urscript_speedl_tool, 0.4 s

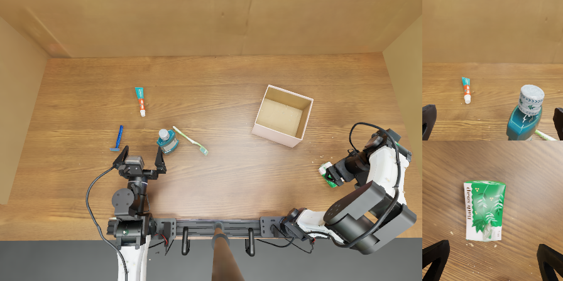R 450 813 159, -3 100 0, -85 -2 -53, 87. L -221 715 211, 3 8 100, 100 -2 -3, 100. Camera 908, 0 95 32, 100 0 0

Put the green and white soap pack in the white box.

speedl(in_tool([-0.001, -0.002, 0.000, 0.01, 0.00, -0.01]), a=5) # right
rq_move(38) # right
speedl(in_tool([0.000, 0.000, 0.000, 0.00, 0.00, 0.00]), a=5) # left
rq_move(1) # left
